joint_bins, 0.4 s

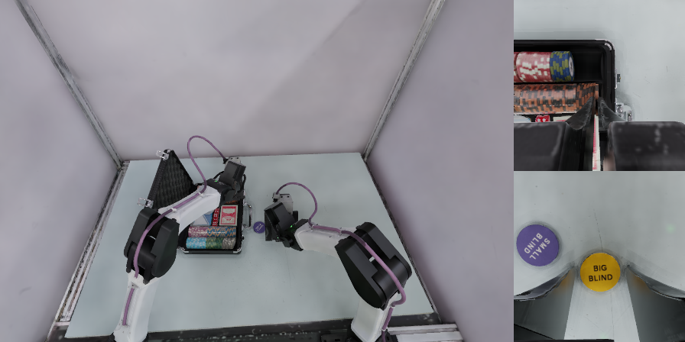R joints 33 105 55 -6 20 26, 362 -123 18, 64 0 -77, 1 -100 0, 62. L joints -31 130 103 -21 -17 -24, 507 36 71, 70 -9 -71, -5 -100 8, 3. Camera -79 -14 869, 66 -3 -75, -5 -100 0

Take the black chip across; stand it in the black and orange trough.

128 128 128 129 129 127 180 128 128 128 129 128 128 0
